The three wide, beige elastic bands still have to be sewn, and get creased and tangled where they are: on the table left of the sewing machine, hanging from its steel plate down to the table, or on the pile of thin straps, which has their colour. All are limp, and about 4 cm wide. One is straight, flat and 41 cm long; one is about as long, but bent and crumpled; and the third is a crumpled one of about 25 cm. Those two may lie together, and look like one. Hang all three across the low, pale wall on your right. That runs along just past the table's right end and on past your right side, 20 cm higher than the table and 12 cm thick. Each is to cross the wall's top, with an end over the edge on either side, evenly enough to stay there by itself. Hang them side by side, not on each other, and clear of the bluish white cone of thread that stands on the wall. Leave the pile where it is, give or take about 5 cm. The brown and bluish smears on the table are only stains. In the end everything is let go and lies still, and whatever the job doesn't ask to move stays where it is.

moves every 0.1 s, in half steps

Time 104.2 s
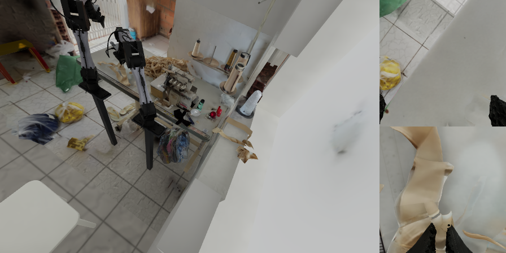C552 R407679513474594521566501575011 L355648567496591541600500510090

R506376501522508514490
R514378492521510512490
R525372480524512513490
R535368473525516512490
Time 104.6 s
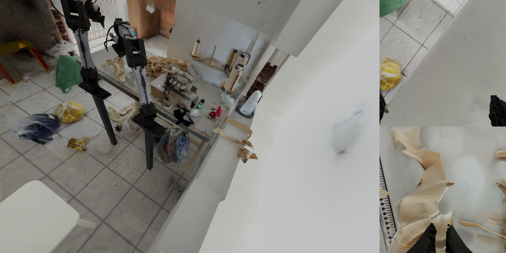C552 R408664511470591529569500573011 L355648567496591541600500510090

R542370470529518509490
R545374478531520510490
R549386480533522509490
R553390482533524509490
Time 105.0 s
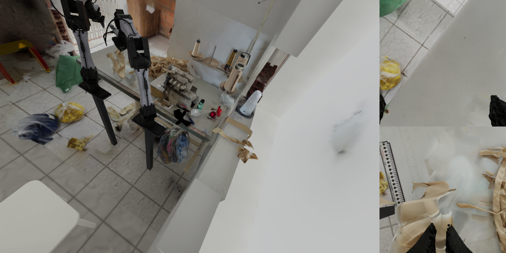C552 R414648503468586539574497568011 L355648567496591541600500510090

R559390483534526510490
R563388482534526510490
R575390478534526510490
R580392475533528511490
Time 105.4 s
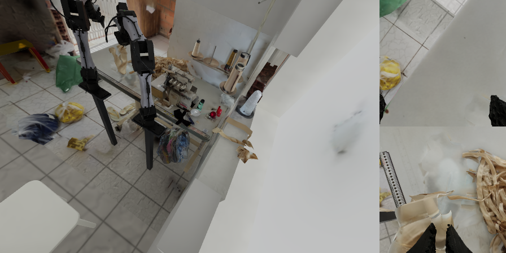C552 R422633496469581550580494560011 L355648567496591541600500510090

R587398470531528512490
R590404468528528512490
R592410464527528510490
R594416460524530510490
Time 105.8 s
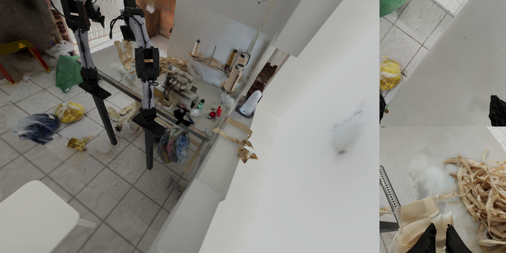C552 R435619490470572563587493549011 L355648567496591541600500510090

R594422453521530509490
R595426450520530508490
R568450469515524504490
R541474486510516500490
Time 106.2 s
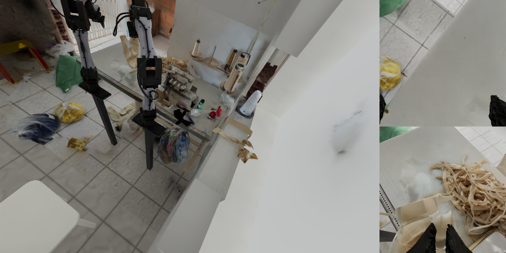C552 R446609482474565571592495538011 L355648567496591541600500510090

R520492501504510499490
R516498508503508498490
R516496508506508498490
R515494511506508498490
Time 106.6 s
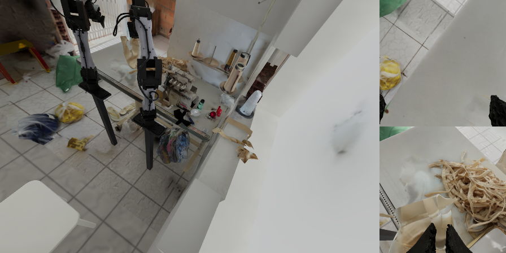C552 R447609481475566571593495537011 L355648567496591541600500510090

R513494511506506498490
R509490509507504500490
R503490508507502500490
R500490507507502500490
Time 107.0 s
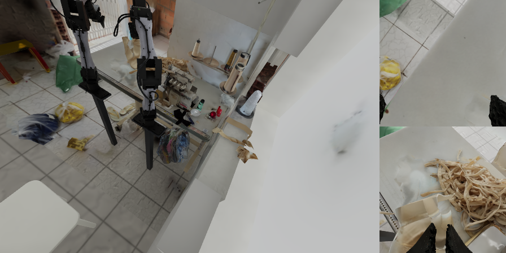C552 R449610482478566572594493535011 L355648567496591541600500510090

R500488503506500501490
R498490501
R498492497
R498494497
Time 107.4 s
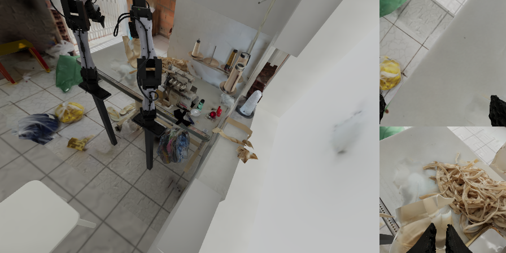C552 R449609483478565573594493534011 L355648567496591541600500510090

R498496497
R498496497
hold
hold
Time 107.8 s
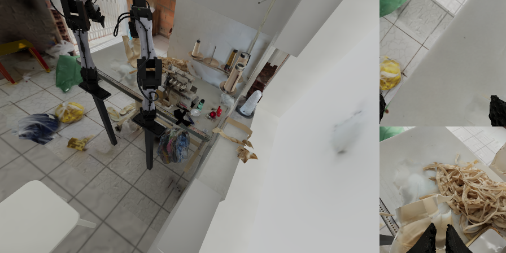C552 R449608483478564573594493534011 L355648567496591541600500510090

hold
hold
hold
hold
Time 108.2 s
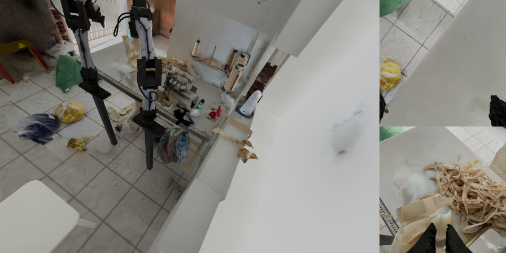C552 R449608483478564573594493534011 L355648567496591541600500510090

hold
hold
hold
hold
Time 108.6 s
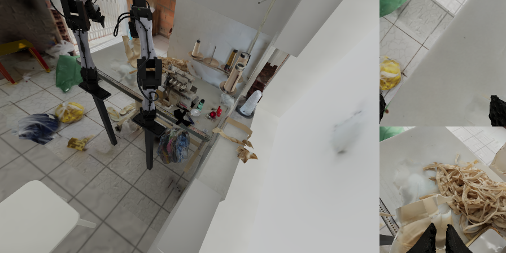C552 R449608483478564573594493534011 L355648567496591541600500510090

hold
hold
hold
hold
hold
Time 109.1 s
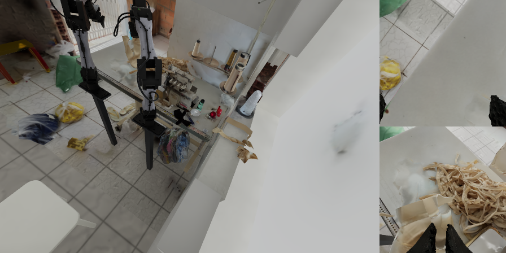C552 R449608483478564573594493534011 L355648567496591541600500510090

hold
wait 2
R519492479501506502490
R539486455501512504490
R555480436502518506490
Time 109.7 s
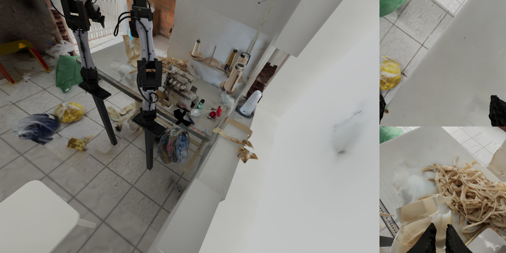C552 R451605480479562576595493532011 L355648567496591541600500510090

R549490441499516506490
R549504441493518505490
R552520446489520505490
R563524443486524505490
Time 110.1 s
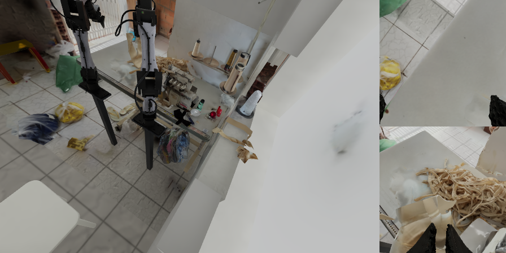C552 R460600471484557580597495523011 L355648567496591541600500510090

R550524453486520505490
R550522450488522504490
R555524449488524504490
R567522443489530505490
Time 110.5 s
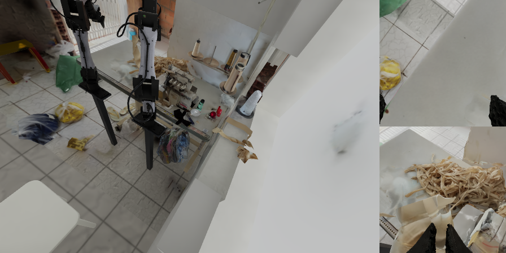C552 R469599463493557582599497511011 L355648567496591541600500510090

R550522453489524505490
R548522454489526505490
R554524455489528505490
R560524457489532505490
